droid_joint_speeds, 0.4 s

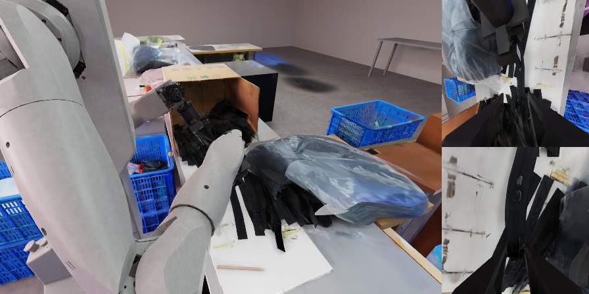R joints -25 -47 55 113 29 -36 66, 447 -109 64, 16 24 -96, 95 21 21, 30. L joints -5 17 -29 -134 -80 32 89, 386 28 184, 44 -26 -86, -89 3 -46, 43. Camera 174 -689 628, 30 79 -54, 94 -35 0

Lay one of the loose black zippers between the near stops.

[0.14, -0.16, -0.16, 0.08, -0.12, -0.16, 0.13, 1.00, 0.02, -0.07, -0.08, 0.23, 0.04, 0.08, 0.06, 0.52]
